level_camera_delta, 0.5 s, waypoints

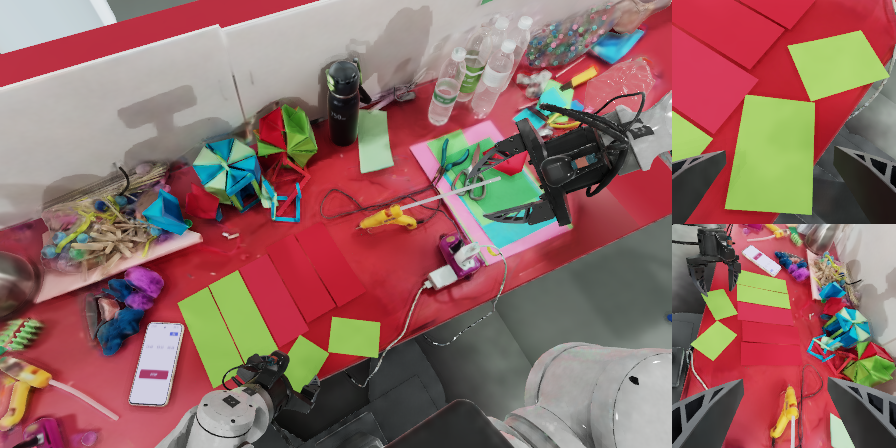R 219 503 297, -72 69 -1, -39 -40 83, 58. L -83 840 86, 31 85 42, 89 -11 -43, 90. Camera 892, 0 90 44, 100 0 0

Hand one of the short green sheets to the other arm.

R500500500500500500499 L524517476497510513500
